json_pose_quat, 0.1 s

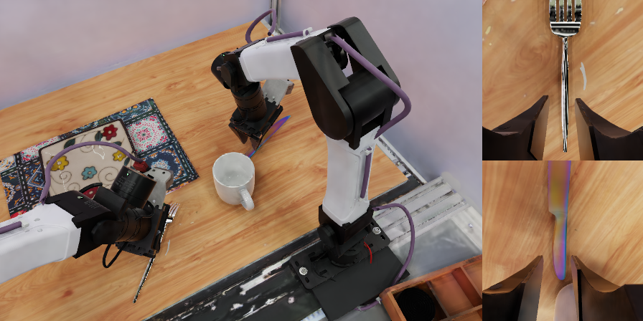R 312 -275 43, 11 -25 -96, -90 -43 0, 32. L 186 23 39, 29 -28 -92, -70 -72 0, 28. Camera -147 -38 721, 51 -23 -83, -46 -89 -4
{"right": {"position": [0.312, -0.275, 0.043], "rotation": [0.076, 0.837, -0.530, 0.116], "gripper": 0.032}, "left": {"position": [0.186, 0.023, 0.039], "rotation": [0.077, 0.907, -0.368, 0.189], "gripper": 0.028}}

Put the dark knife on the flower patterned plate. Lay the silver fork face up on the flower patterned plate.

{"right": {"position": [0.314, -0.282, 0.042], "rotation": [0.086, 0.833, -0.532, 0.125]}, "left": {"position": [0.186, 0.022, 0.042], "rotation": [0.080, 0.906, -0.368, 0.193]}}
